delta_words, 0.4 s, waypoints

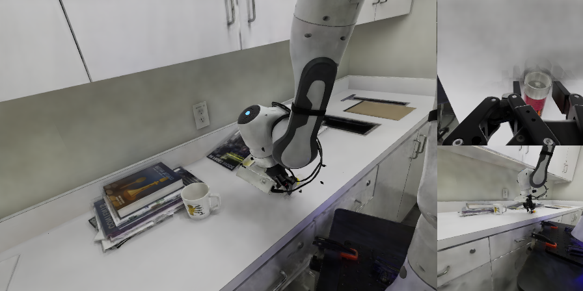R 155 513 651, 30 92 23, -59 0 81, 44. Camera 534, -6 43 90, 99 14 0

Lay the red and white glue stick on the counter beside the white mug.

R left 12 up 71 near 9 tipaway 0 open 44
